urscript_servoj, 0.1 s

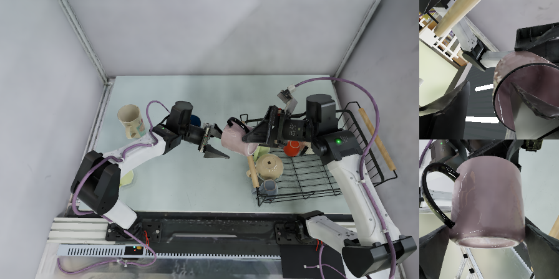R joints 16 61 71 -43 -49 35, 202 -101 330, 33 87 -36, 34 -47 -82, 85. L joints -33 91 59 1 69 -110, 207 -30 265, -25 -95 -16, 69 -30 66, 45. Camera -174 -3 966, 51 4 -86, 2 -100 -3
servoj([0.2809, 1.0647, 1.2354, -0.7556, -0.8470, 0.6100]) # right
rq_move(0) # right
servoj([-0.5774, 1.5840, 1.0267, 0.0148, 1.2120, -1.9125]) # left
rq_move(119) # left

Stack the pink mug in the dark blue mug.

servoj([0.2809, 1.0647, 1.2354, -0.7556, -0.8453, 0.6100]) # right
rq_move(56) # right
servoj([-0.5949, 1.5573, 1.0277, 0.0535, 1.1797, -1.9443]) # left
rq_move(116) # left
